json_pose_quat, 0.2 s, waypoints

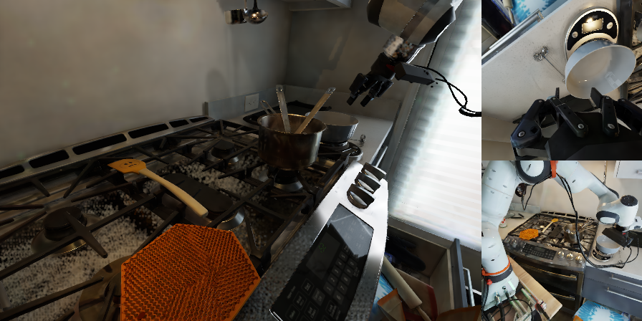R 639 -362 160, 44 5 -90, 15 98 13, 65. Camera 173 402 326, 75 -48 -45, -53 -85 4
{"arm": {"position": [0.639, -0.362, 0.160], "rotation": [0.221, 0.090, 0.970, 0.045], "gripper": 0.065}}

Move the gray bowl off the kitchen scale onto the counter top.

{"arm": {"position": [0.653, -0.376, 0.132], "rotation": [0.218, 0.090, 0.971, 0.043], "gripper": 0.064}}
